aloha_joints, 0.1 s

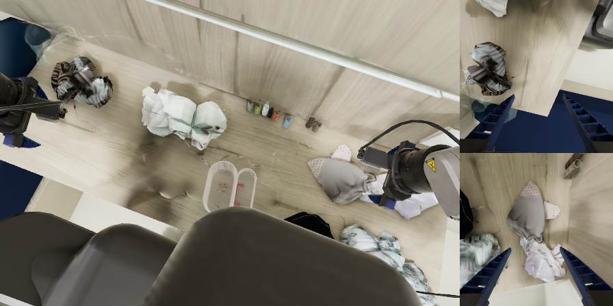R joints -41 -61 38 -95 113 -79 36, 396 -286 114, 9 10 -99, 100 -4 8, 102. L joints -64 114 -101 -95 -67 -46 -1, 203 561 168, 0 0 -100, -96 -28 1, 101. Camera 120 20 906, 24 9 -97, 36 -93 0
[-1.121, 1.994, -1.769, -1.666, -1.162, -0.809, -0.017, 0.99, -0.711, -1.062, 0.668, -1.652, 1.974, -1.383, 0.634, 1.00]

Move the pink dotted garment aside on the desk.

[-1.121, 1.994, -1.769, -1.666, -1.162, -0.809, -0.017, 1.00, -0.769, -1.058, 0.752, -1.612, 1.960, -1.380, 0.581, 1.00]
